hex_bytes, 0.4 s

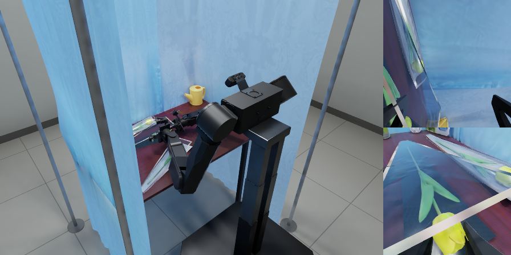R -145 1012 1465, -91 38 -15, -17 -3 99, 35. L -202 931 1384, -59 -3 81, 2 -100 -2, 99. Camera 1045, 0 56 83, 100 0 0

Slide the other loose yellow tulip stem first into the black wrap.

7EB7EB8228157E17E9B0C800800800800800800027
